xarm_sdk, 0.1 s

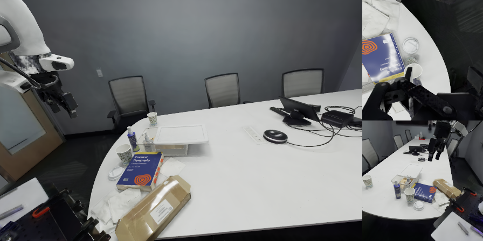R 340 163 420, 4 22 -97, -21 95 21, 87. Camera 203 -475 587, 72 52 -46, 54 -84 -10
arm.set_servo_cartesian([339.7, 162.9, 419.9, 168.0, 4.9, -168.4])
arm.set_gripper_position(836)

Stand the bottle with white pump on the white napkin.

arm.set_servo_cartesian([390.2, 154.9, 395.8, 170.5, 4.2, -168.2])
arm.set_gripper_position(754)
